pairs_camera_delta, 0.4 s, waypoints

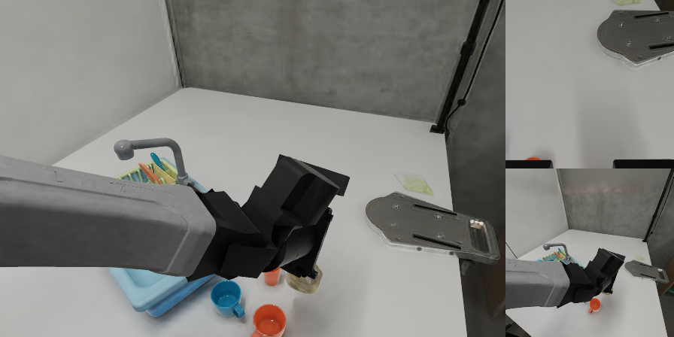R 83 142 491, 46 11 88, 83 30 -47, 8. Camera 565, -4 -82 -58

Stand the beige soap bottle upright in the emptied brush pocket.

position x=-67 y=-75 z=+10 rotation rx=-0.6 ry=+6.8 rz=+6.2 grip=-8
